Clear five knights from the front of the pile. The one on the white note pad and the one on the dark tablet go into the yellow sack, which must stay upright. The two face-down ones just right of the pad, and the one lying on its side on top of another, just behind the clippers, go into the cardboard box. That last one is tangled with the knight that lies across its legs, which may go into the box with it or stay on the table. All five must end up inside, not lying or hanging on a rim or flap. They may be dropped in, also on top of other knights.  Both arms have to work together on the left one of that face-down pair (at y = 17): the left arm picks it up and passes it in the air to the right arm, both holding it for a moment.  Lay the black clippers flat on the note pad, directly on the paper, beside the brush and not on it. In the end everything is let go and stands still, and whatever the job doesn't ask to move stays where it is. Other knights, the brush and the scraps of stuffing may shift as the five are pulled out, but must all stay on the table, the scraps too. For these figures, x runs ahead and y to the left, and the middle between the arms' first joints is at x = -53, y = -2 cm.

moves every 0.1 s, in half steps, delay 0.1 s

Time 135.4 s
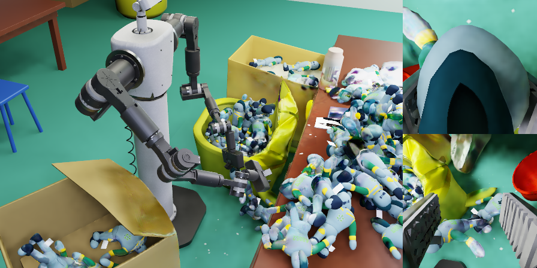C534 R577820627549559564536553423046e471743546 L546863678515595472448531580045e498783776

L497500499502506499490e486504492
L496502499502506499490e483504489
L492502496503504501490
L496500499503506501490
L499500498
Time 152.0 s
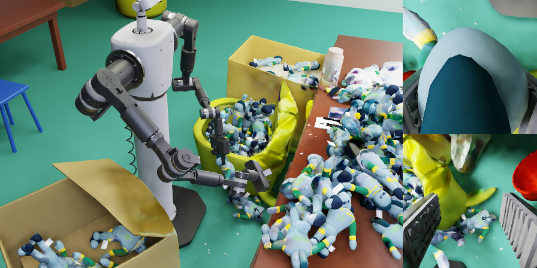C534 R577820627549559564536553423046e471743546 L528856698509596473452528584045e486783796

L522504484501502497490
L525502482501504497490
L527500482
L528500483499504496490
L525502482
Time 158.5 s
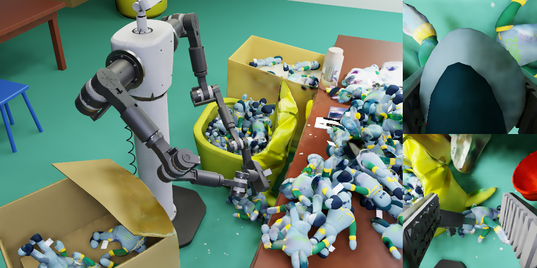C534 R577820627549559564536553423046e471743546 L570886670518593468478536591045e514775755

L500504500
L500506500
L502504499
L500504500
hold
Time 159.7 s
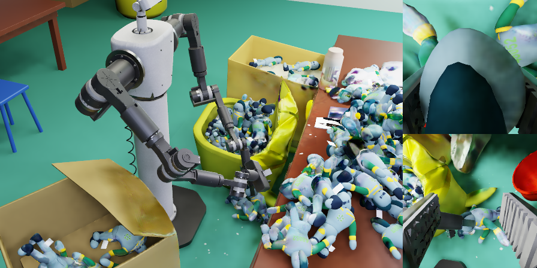C534 R577820627549559564536553423046e471743546 L567886670517593468478536591045e512776757

L473500514503498503490
L474500511
L477498513501498502490
L473498514501496504490
L475500513
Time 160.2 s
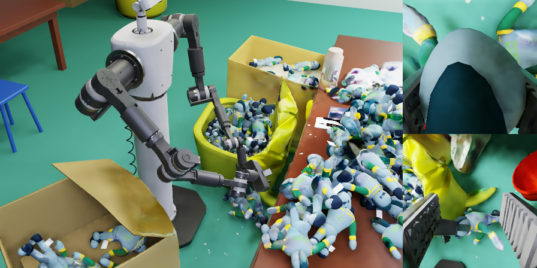C534 R577820627549559564536553423046e471743546 L561885673516594470475533591045e508778762

L477498513
L473498514501498504490
L474500511
L476498511503498501490
L475498513503498503490
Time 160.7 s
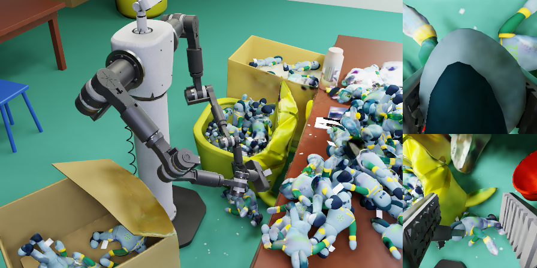C534 R577820627549559564536553423046e471743546 L555885676515595471473532591045e505780766

L474498511
L476498511
L473498514501498502490
L477500513501498504490
L478500510
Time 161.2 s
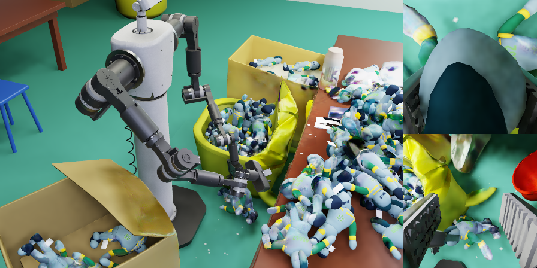C534 R577820627549559564536553423046e471743546 L549884679513595472472530591045e501782770

L481498511501498502490
L479500512
L482500509501498502490
L484500508
L486498507503498501490
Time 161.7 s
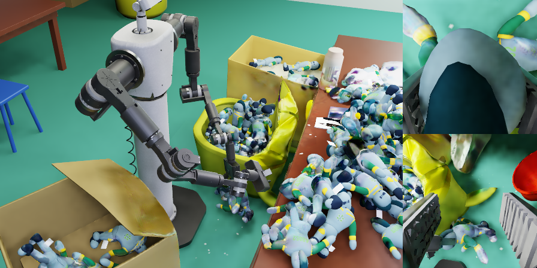C534 R577820627549559564536553423046e471743546 L545883681512596473470529591045e498783773

L486500507
L489500504
L489498504501498502490
L489498506
L493500505
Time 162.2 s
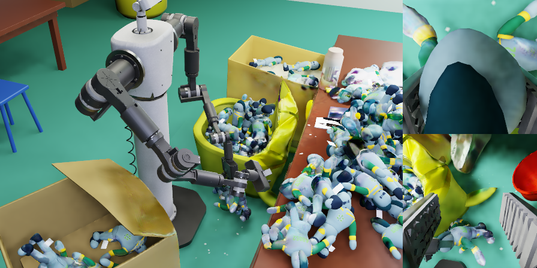C534 R577820627549559564536553423046e471743546 L542883683511596474469528591045e496783774

L493500505
L492500503
L492500503501500502490
L492500503
L495500504e487504498
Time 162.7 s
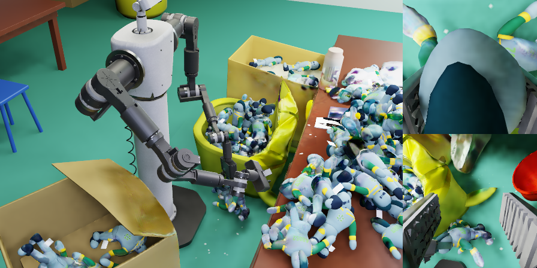C534 R577820627549559564536553423046e471743546 L540883683511596475469527591045e495784775

L495500504e487504498
L494500500
L494500502501498502490
L494500502
L494500502
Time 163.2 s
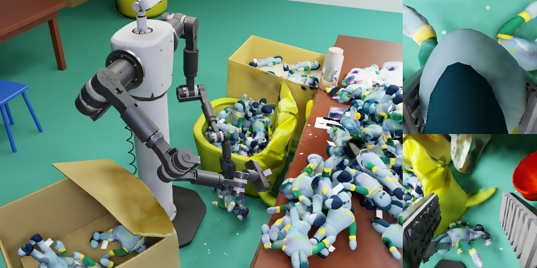C534 R577820627549559564536553423046e471743546 L539883684510596475469527591045e493784775

L495500504
L494500502
L494500502
L494500502
L497500503
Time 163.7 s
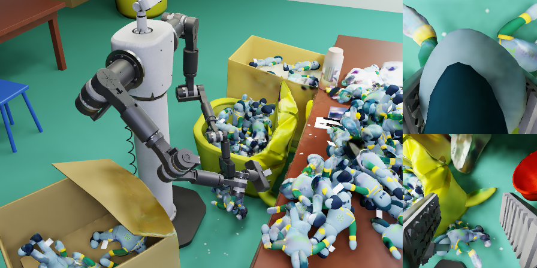C534 R577820627549559564536553423046e471743546 L538882684510596475468527591045e492784776

hold
hold
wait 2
L490500508
L480498516501498502490
L475498520
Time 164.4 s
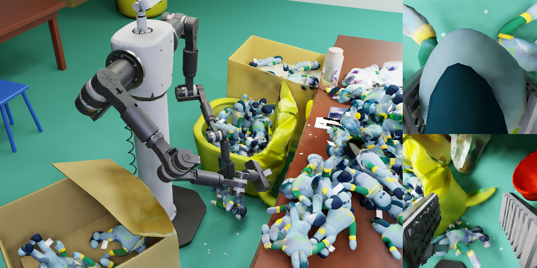C534 R577820627549559564536553423046e471743546 L536882686510596475467527591045e491785777

L483500512
L485500512
L481496518
L478498521503498501490
L484500514
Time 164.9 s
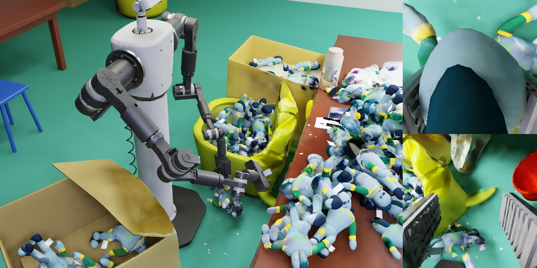C534 R577820627549559564536553423046e471743546 L531881690510597476467526591045e487785782

L483498512
L478498516
L477498519
L484500514
L484500514503498501490
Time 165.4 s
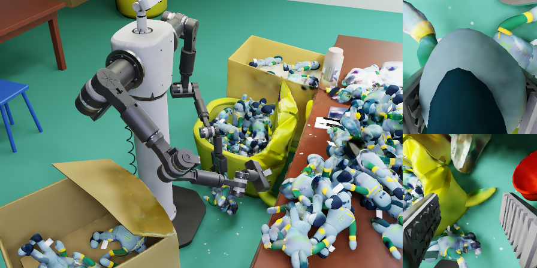C534 R577820627549559564536553423046e471743546 L527880693510597476467526591045e483785786

L481498518
L477498519
L482500515
L484500514
L482500519e475500513
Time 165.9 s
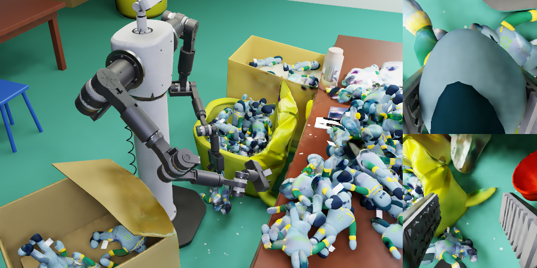C534 R577820627549559564536553423046e471743546 L523879696510597477466525590045e480785789

L477500523502498499490e471500515
L482500515
L484500514
L482500519
L477500523503500501490
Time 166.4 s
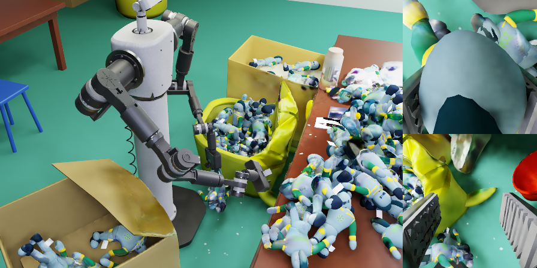C534 R577820627549559564536553423046e471743546 L519878700511597477465526590045e475785793

L483502517
L485502516
L482500521
L480502522504500501490
L482502519
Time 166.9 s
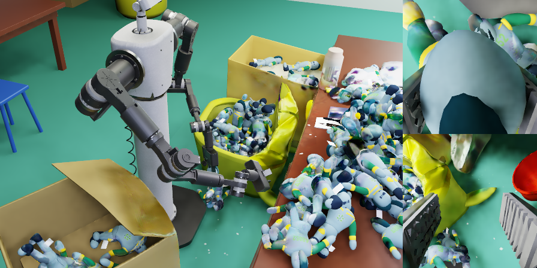C534 R577820627549559564536553423046e471743546 L515878704511597479465524591045e472784796

L484500514
L485502516
L487502516
L487502516
L487502516
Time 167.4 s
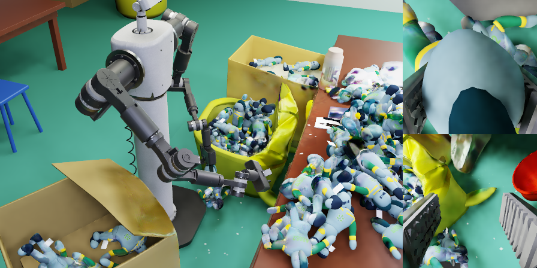C534 R577820627549559564536553423046e471743546 L512877707511597479465524591046e469784799

L488502513503500501490e484500502
L491502512e485500499
L490502508
L491502510
L491502510
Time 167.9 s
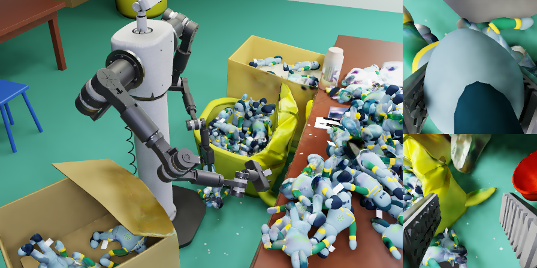C534 R577820627549559564536553423046e471743546 L510877709511597479466523591046e467784800

L491502510
L491502510
L493504509
L493504509503500501490
L493502509
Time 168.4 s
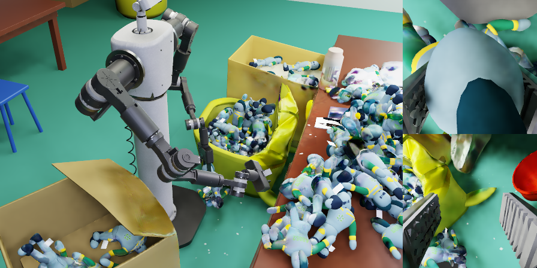C534 R577820627549559564536553423046e471743546 L509877710510597479466523591046e466783801

L493502509
L495502508
L495504508
L495502508
L493502509
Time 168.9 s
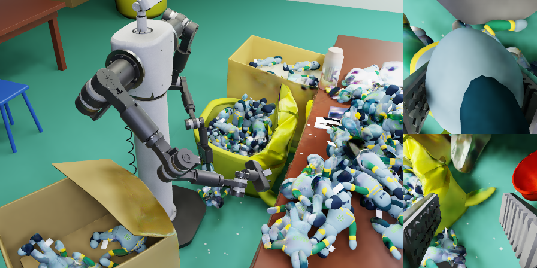C534 R577820627549559564536553423046e471743546 L508877711510597480466523591047e465783802

L492502507
L492502507
L493502509
L495502508
L496504506
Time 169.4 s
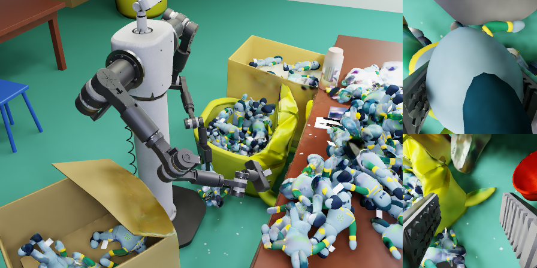C534 R577820627549559564536553423046e471743546 L507877712510597480466523591047e465783802

L497504503
L497502503
L497502503
L497502503
L498502505
L498502505
L499502503
L506500494
L512498485
L513498484
L515496482
L518494479
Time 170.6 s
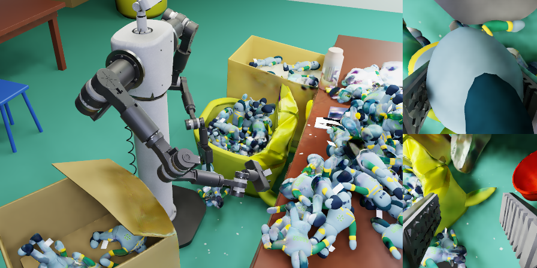C534 R577820627549559564536553423046e471743546 L509877711509598482465521591047e467784800

L517494481
L517494481
L518492479
L518490479
L527482480
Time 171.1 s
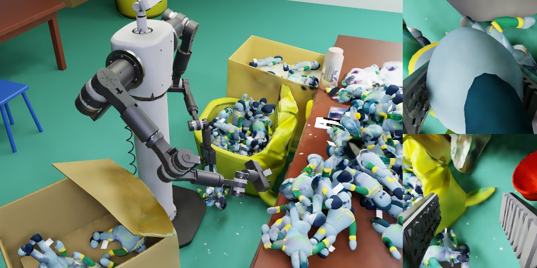C534 R577820627549559564536553423046e471743546 L513876706510598482464521591047e471785796

L535472479
L542462481
L545456484
L545454488
L545452488
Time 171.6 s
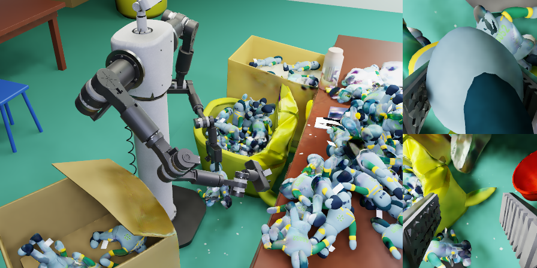C534 R577820627549559564536553423046e471743546 L522867702509598482465520591047e477785792

L546452487
L546454487
L529472492
L511492496
hold
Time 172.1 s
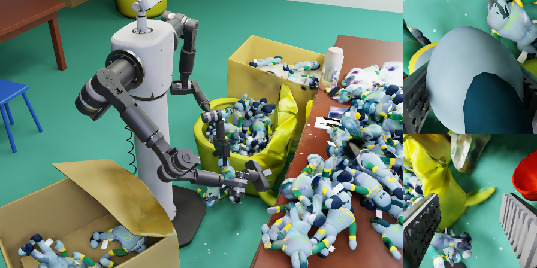C534 R577820627549559564536553423046e471743546 L530858700510598482465521591047e484785788

hold
L512456485506498500490
L525414470511494502490
L535392449509490501490
L535392451510490498490
L533392450508492499490
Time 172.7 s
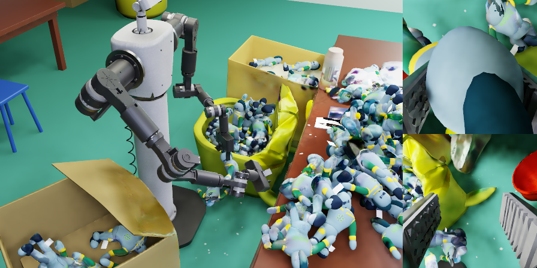C534 R577820627549559564536553423046e471743546 L535840695508599493459510591047e491784775

L533392452509492501490
L536392457511490500490
L539390460510488498490
L541392489512484493490e565466432
L542398517517480489490e564466453
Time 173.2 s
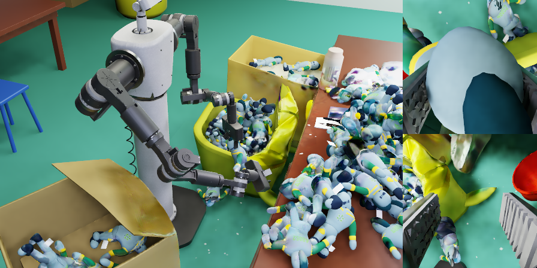C534 R577820627549559564536553423046e471743546 L543812688509599506448499586047e502779755

L545420547520478484490
L540440564518476481490
L524466553514484486490
L514484531508492493490
L509492524504492494490
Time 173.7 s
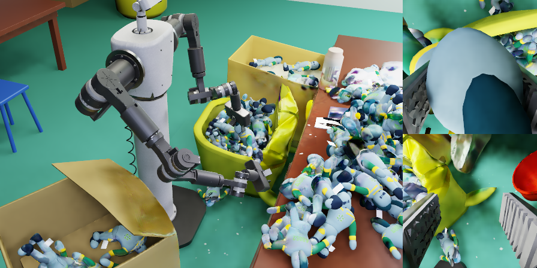C534 R577820627549559564536553423046e471743546 L551799701518596523435494575047e511775751

L509492524504492494490
L508492527507494495490
L508492527506494494490
L510492526504492494490
L506496517503496497490
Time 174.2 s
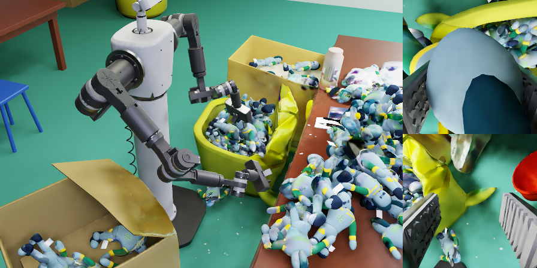C534 R577820627549559564536553423046e471743546 L553796708521593529429494570047e512775753

L504498518503496497490
L505498526504494494490
L506498528506492494490
L507500530506492494490
L508500527504494494490
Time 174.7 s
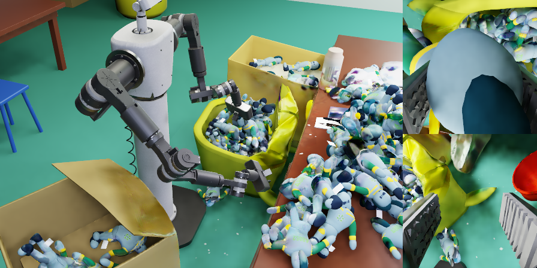C534 R577820627549559564536553423046e471743546 L555795714524591534425495566047e512776756

L507500530507494495490
L506500528507492495490e487506505
L504498518503496497490e482508498
L499506515501496497490
L502508523504494494490
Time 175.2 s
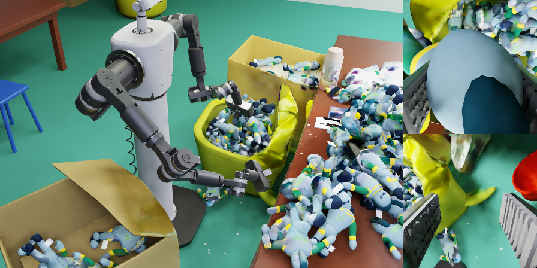C534 R577820627549559564536553423046e471743546 L556795720526588539422496562046e511777759

L501510527506494494490
L501510527504494494490
L502510529504494494490
L502510529505494496490e479510512
L503508525505496496490e477510506
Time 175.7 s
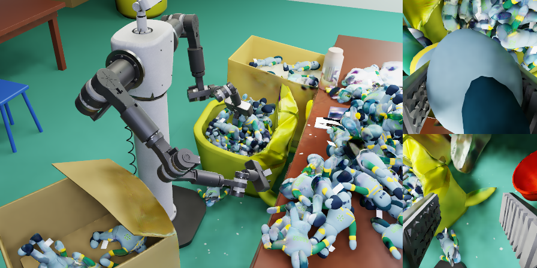C534 R577820627549559564536553423046e471743546 L557797728529584545418498557046e508779763

L499514520503496497490
L497518522502494495490
L498518524504494494490
L498518524505496496490
L499518526505496496490
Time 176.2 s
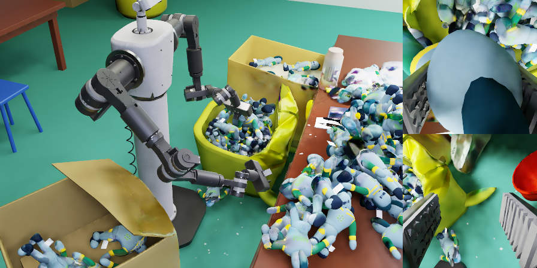C534 R577820627549559564536553423046e471743546 L557801733530582549415499553046e504781767

L499518526502496495490e476510515
L499512515e476508504
L494516513502496499490
L498518518503496497490
L497520522505496496490
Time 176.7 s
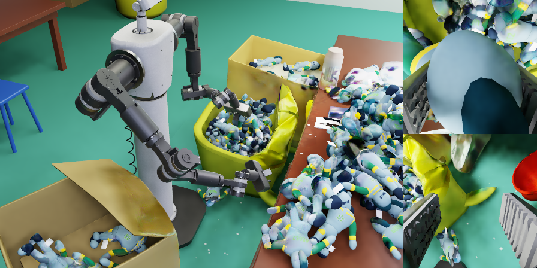C534 R577820627549559564536553423046e471743546 L557805738532580551414502550046e500782771

L497520522503496497490
L497522520503496497490
L497520520502496495490
L496520523502496495490
L496520523503496497490e477506513
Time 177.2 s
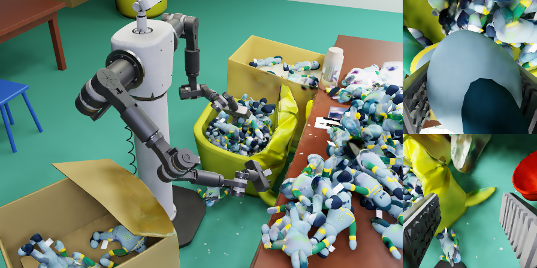C534 R577820627549559564536553423046e471743546 L556810743533577554412504547046e496783775

L497522522505496496490e476506511
L496522518503496497490
L496518518503498497490
L498516518
L497514516501498497490
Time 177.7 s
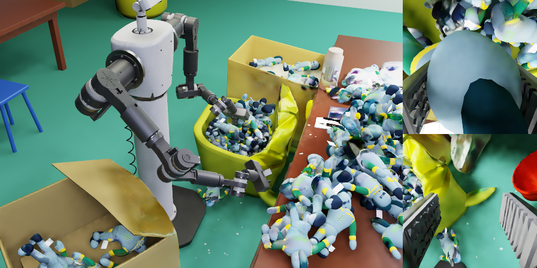C534 R577820627549559564536553423046e471743546 L556815748534574557411506545046e492784779

L498512513501496497490
L498512511
L498510511501498497490
L500510511503498497490
L499510509
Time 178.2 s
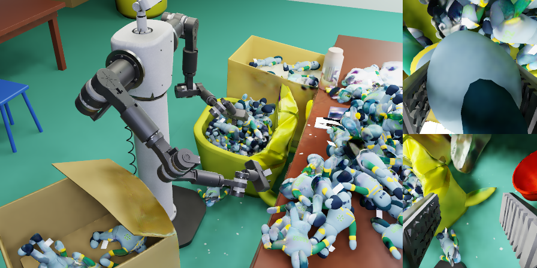C534 R577820627549559564536553423046e471743546 L555818751535573559410508543046e491784781

L498508507502498499490
L498506507
L498506507
L500506506501498497490
L500506506
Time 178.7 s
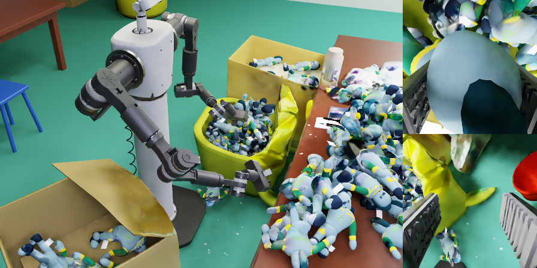C534 R577820627549559564536553423046e471743546 L555819753535572560410508542046e490785782

L499504504
L499504504
L499504504
L499504504501498497490
L499504504
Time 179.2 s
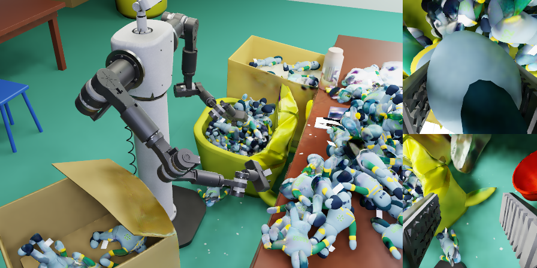C534 R577820627549559564536553423046e471743546 L555820754535571561409509541046e489785783

L499504503
L499504504
L499504504
L499502504
L499504504
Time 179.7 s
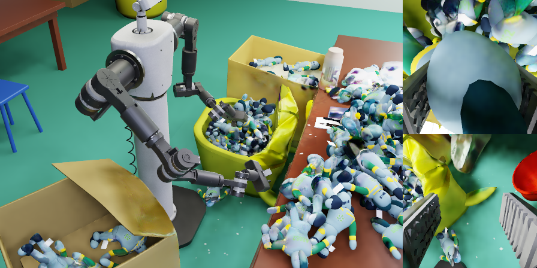C534 R577820627549559564536553423046e471743546 L555821754535571561409510541046e488785784

L499504504e489502498
L499504504502498499490e488502496
L497504503
hold
hold
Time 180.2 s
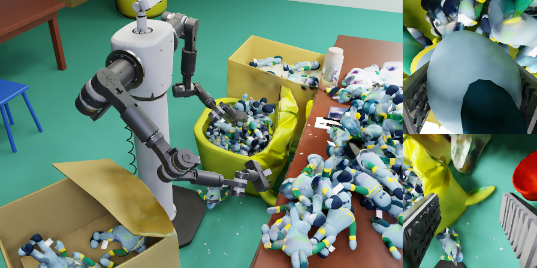C534 R577820627549559564536553423046e471743546 L555822755536571561409510541046e487785783

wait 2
L499494498
L498486494
L498490494500500500535
L499498498500500500535
L500500500500500500526
L500500500500500500506
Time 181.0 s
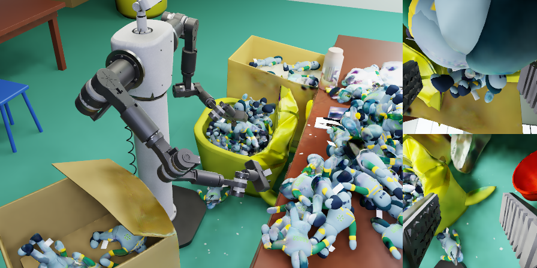C534 R577820627549559564536553423046e471743546 L555821755535570562409509541080e488785783

hold
hold
hold
hold
hold
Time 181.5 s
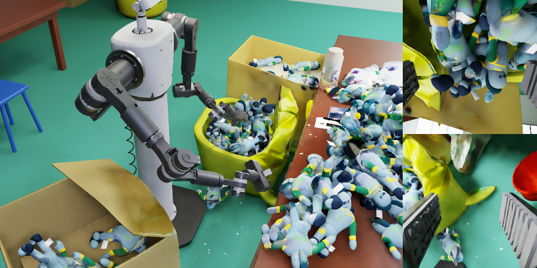C534 R577820627549559564536553423046e471743546 L555821755535570562409509541080e487785782

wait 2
L498498488496500499500
L497498475490500502500
L498498471489500504500
L497496469491500503500
L498496471490498502500
L498496471488498502500
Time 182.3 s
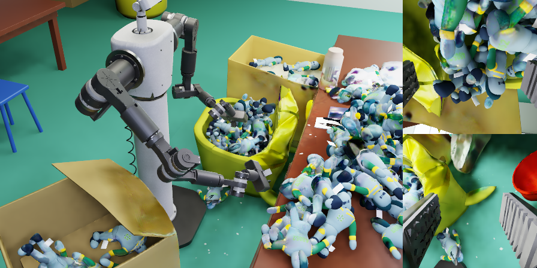C534 R577820627549559564536553423046e471743546 L553820748533576556409511539080e487785779

L498496471489500504500
L499498481494500502500
L497498480494500502500
L495500474491500503500
L496500472490498502500
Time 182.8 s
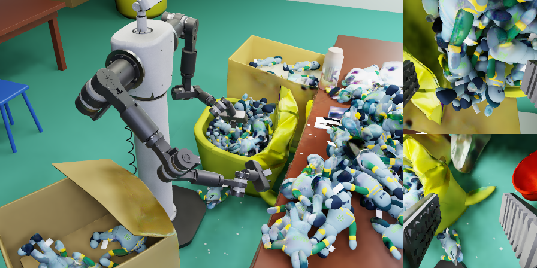C534 R577820627549559564536553423046e471743546 L553820742531581550408511538080e486785775

L495498470490498502500
L495498470489500504500
L495500470489500504500
L496500472490498502500
L496500482494498500500
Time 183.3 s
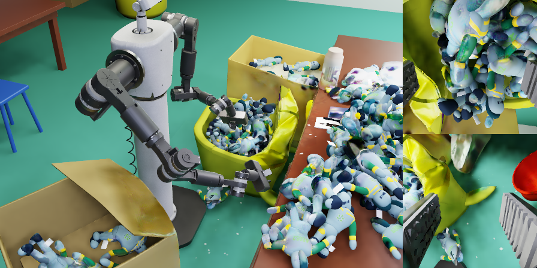C534 R577820627549559564536553423046e471743546 L551820735528586543408512536080e485785770

L493502481494498502500
L491506476492500503500
L490506472491500503500
L489506474491498503500
L489506476490498502500
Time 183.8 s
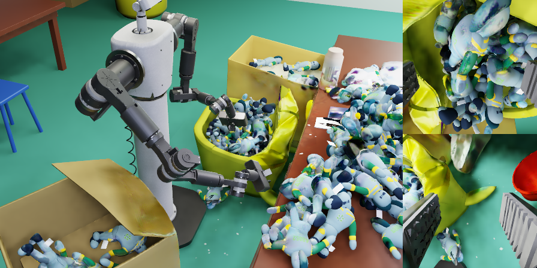C534 R577820627549559564536553423046e471743546 L550821728526589537407513535080e484785767

L489508474490498502500e500500500
L487508475491498503500e504500501
L492506477492500503500
L490506478492500501500
L486510480492498503500
